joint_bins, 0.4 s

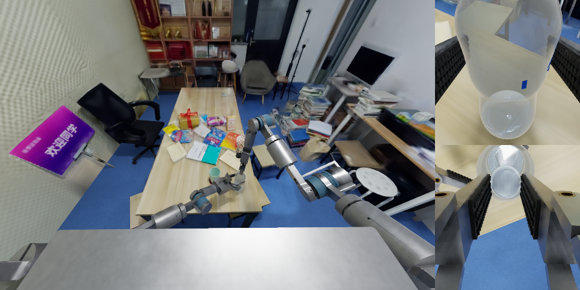R joints 155 -94 -117 -43 23 104 -45, 520 -157 223, 1 0 -100, 92 -39 1, 25. L joints -98 -108 138 -50 -5 6 12, 521 -153 130, 52 -72 -45, -81 -59 0, 65. Torso joints 186. Base. Camera 51 0 947, 69 -1 -72, -1 -100 0

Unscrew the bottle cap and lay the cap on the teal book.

129 129 128 124 129 133 128 0 128 128 128 128 128 128 130 139 128 128 128 128
